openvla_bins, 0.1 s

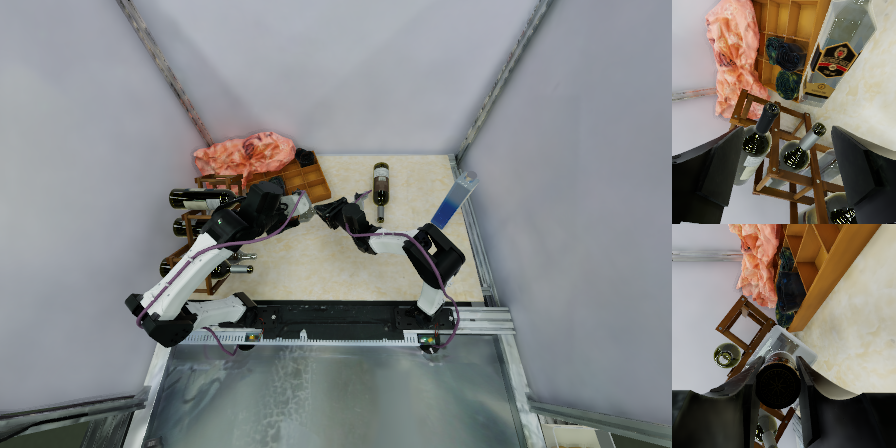R -59 -54 960, -56 -53 63, 29 59 75, 28. L -197 -52 784, 13 -37 92, 41 87 29, 86. Camera 973, -2 -47 -88

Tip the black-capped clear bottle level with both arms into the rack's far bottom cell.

120 129 127 128 128 127 0 122 124 124 131 133 121 255
